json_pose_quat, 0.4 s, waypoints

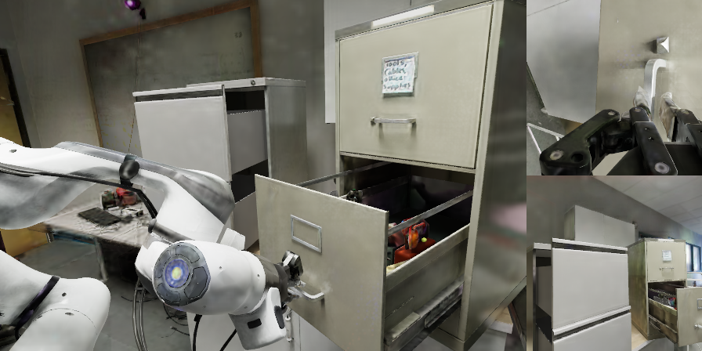R 306 -301 226, 83 2 -56, 56 -19 81, 21. Camera -171 -562 602, 80 54 -24, 55 -83 -6
{"arm": {"position": [0.306, -0.301, 0.226], "rotation": [0.291, 0.681, 0.565, 0.364], "gripper": 0.021}}

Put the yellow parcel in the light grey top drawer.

{"arm": {"position": [0.296, -0.297, 0.227], "rotation": [0.272, 0.689, 0.562, 0.369], "gripper": 0.052}}
